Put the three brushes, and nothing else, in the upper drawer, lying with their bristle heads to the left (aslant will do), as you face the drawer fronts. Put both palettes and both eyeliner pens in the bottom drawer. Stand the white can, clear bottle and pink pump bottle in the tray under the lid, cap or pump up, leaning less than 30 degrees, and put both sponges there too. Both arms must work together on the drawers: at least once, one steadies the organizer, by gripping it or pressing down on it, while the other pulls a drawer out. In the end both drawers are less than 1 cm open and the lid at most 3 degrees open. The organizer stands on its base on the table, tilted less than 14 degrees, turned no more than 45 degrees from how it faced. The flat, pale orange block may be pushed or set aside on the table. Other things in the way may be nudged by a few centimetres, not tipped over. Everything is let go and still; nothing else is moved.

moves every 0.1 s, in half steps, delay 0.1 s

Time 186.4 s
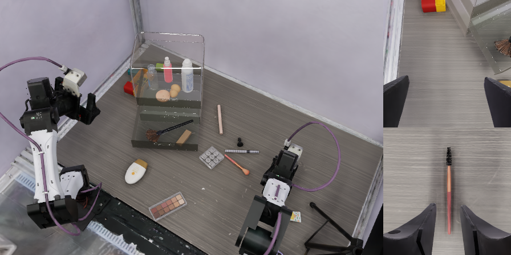C557 R578796387531576557588500452029 L417737427545551573585500448089

R502532503
R501532502
R500534500
R500534500
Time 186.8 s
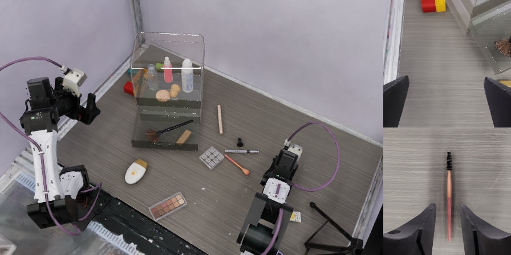C557 R579798388531576557588500452029 L417737427545551573585500448089

R499530498
R499526498
R498522497
R498522497
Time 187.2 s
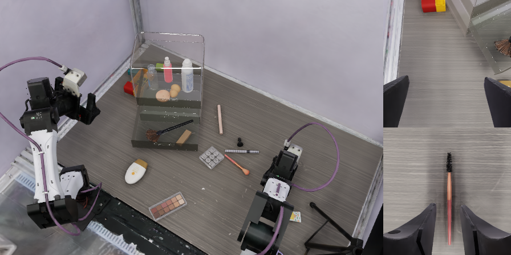C557 R579799389531576557588501452029 L417737427545551573585500448089

R497524495
R497524495
R497522495
R498514497
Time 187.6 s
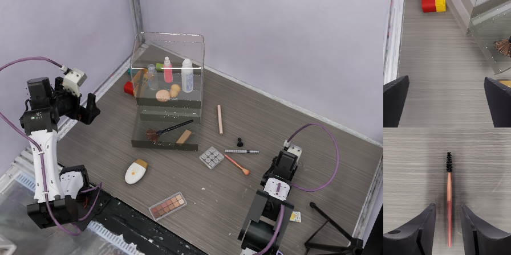C557 R579801388530577556588500452029 L417737427545551573585500448089

R499504498
hold
hold
R499502498500500500471
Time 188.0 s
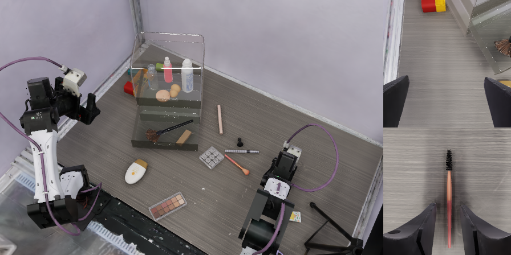C557 R579801388530577556588500452029 L417737427545551573585500448089

R499502498500500500471
R499502498498500501482
hold
hold
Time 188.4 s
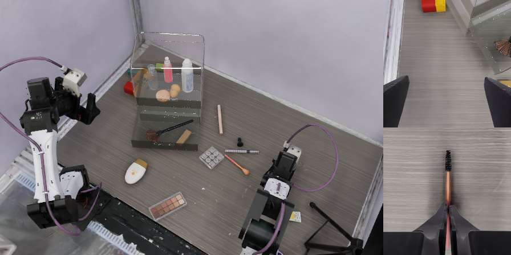C557 R579801388531577556588500452004 L417737427545551573585500448089

hold
R497486495
R495472491
R493454488
R492436484
R494428490
R500422500505500497498
R504432510509500495498
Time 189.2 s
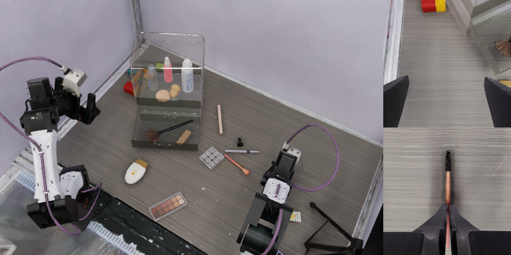C557 R577798384529580552588500452004 L417737427545551573585500448089

R505444511509500495498
R506454513510500496498
R506456517511500495498
R508454521513500494498
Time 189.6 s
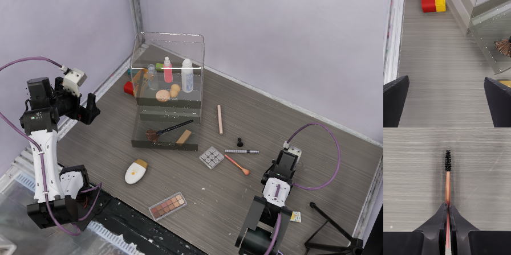C557 R576797383528581551588500452004 L417737427545551573585500448089

R508452521513500494498
R508456521513500494498
R507466515510500496498
R502486508
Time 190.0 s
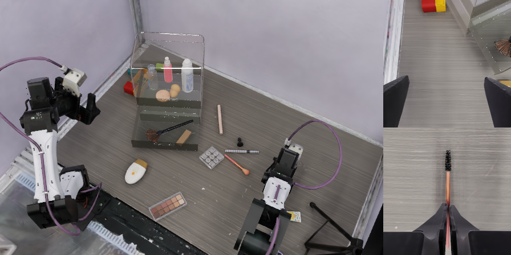C557 R578791386530577555588500452004 L417737427545551573585500448089

hold
R499506498
R499506498
R499506498
R499506498
R499506498
R499506498
R499506498
R499506498
R500506500
R486488508499490498498
R472468519500478496498
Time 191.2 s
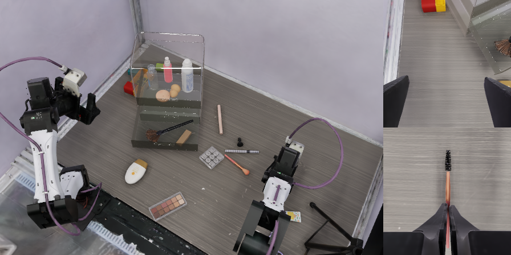C557 R577790386530577556588500452004 L417737427545551573585500448089

R448450534499464491498
R426436548500450488498
R411442550501446486498
R409450544500448484498
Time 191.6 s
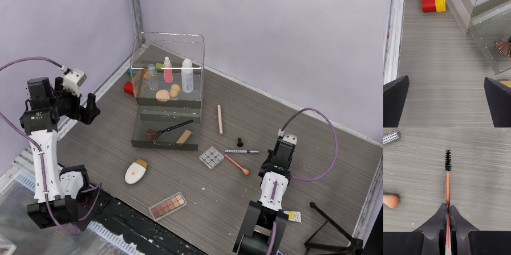C557 R569784393522577560595498468004 L417737427545551573585500448089

R423460531500456484498
R424464530500460484498
R425462534501460483498
R426466536501462483498
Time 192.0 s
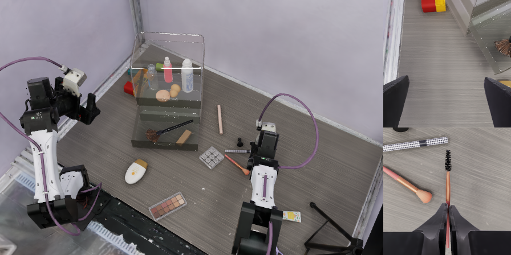C557 R557780398513576563599493487004 L417737427545551573585500448089

R424470537501460483498
R424478537500462481498
R428486535498464482498
R426490536497462480498
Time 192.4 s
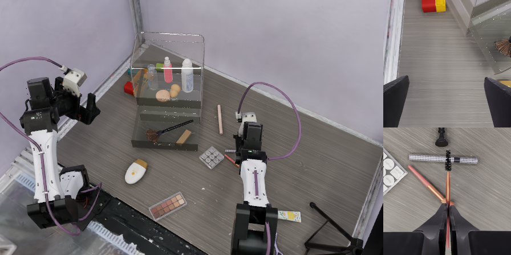C557 R544774405505574567599488506004 L417737427545551573585500448089

R426490536497462480498
R432488534500464481498
R429486537502464480498
R428486535502462480498
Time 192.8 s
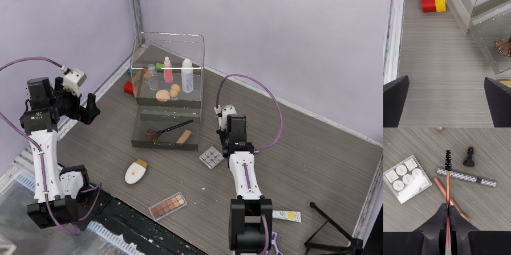C557 R532772410497573568596482523004 L417737427545551573585500448089

R430486536502464480498
R427486538503462482498
R424488537505462481498
R428490535503462482498
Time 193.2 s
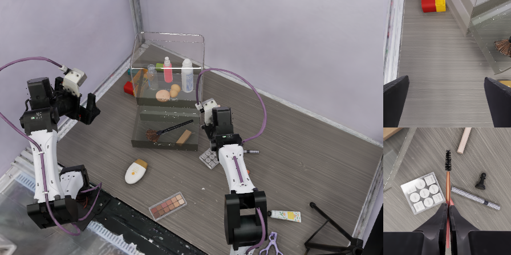C557 R521769417490572569589475538004 L417737427545551573585500448089

R423488535506462482498
R420488537506460482498
R423488535507462484498
R418490534507458484498
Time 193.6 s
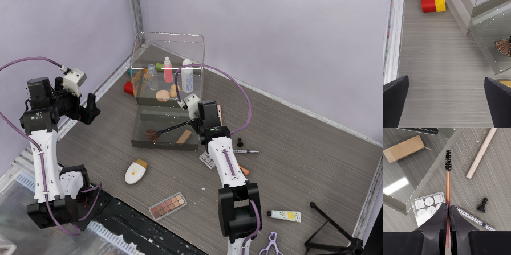C557 R509766423483571569580468552004 L417737427545551573585500448089

R415494533507458484498
R421494532507460484498
R415498533509458485498
R412500533509458485498
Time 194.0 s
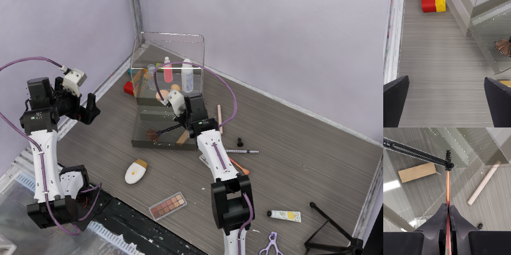C557 R498765429475569568568462563004 L417737427545551573585500448089

R420500530509460485498
R414502532511458484498
R411504531512456485498
R416504528512460485498
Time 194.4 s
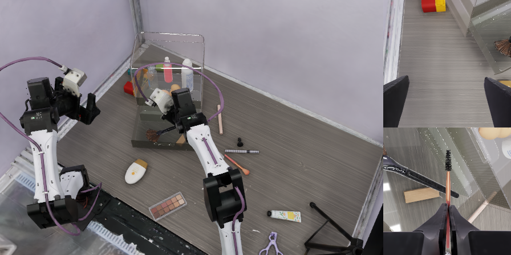C557 R486764434467567567554455572004 L417737427545551573585500448089

R412508528512458485498
R409510527513458487498
R423508524512462488498
R435520516510468489498
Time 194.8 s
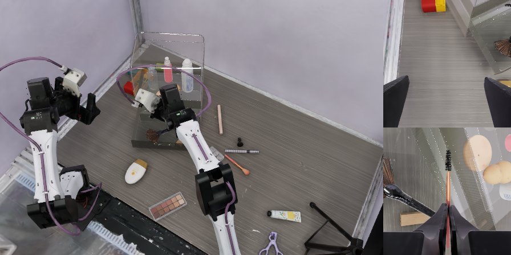C557 R474765440459564564539448576004 L417737427545551573585500448089

R446532512508472490498
R462546507507480493498
R471554506507484496498
R477556505506488499498
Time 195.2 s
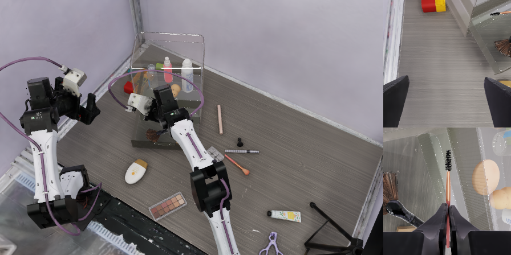C557 R470769441456565562531446578004 L417737427545551573585500448089

R480560503506490499498
R482556502504492500498
R483548503504492500498
R483542503504492500498
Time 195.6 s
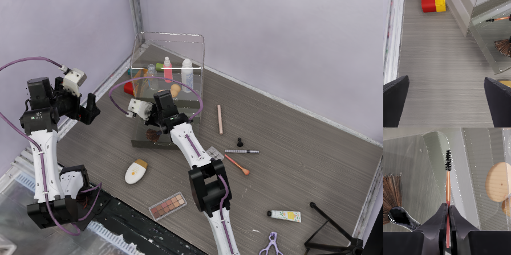C557 R469776441455565562530446579004 L417737427545551573585500448089

R484538500504492500498
R486540499503494498498
R486538497501494497498
R487536498501494497498
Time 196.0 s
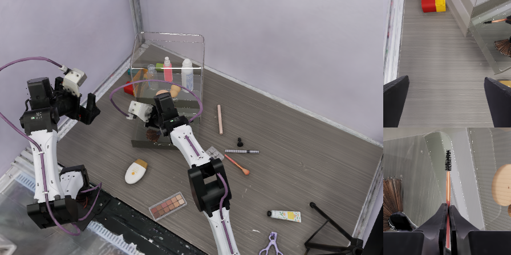C557 R469779442455564562530445578004 L417737427545551573585500448089

R488540496501494497498
R488540496501494497498
R490538495501494497498
R488532496501494497498
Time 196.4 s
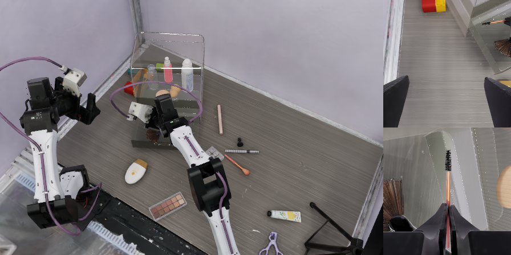C557 R469781442455564562530445578004 L417737427545551573585500448089

R488526496501494497498
R489526493501494497498
R489526493501494497498
R489526493501494497498
